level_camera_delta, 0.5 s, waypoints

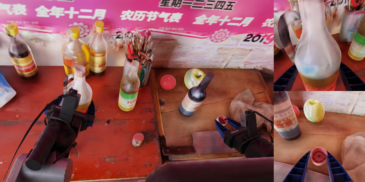R 446 800 412, -31 50 81, 93 0 36, 37. L -79 722 410, 17 38 91, 98 4 -20, 82. Camera 825, 13 83 54, 99 -16 0

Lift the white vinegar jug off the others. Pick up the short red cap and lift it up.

R500500500500500500463 L532508481496511496459
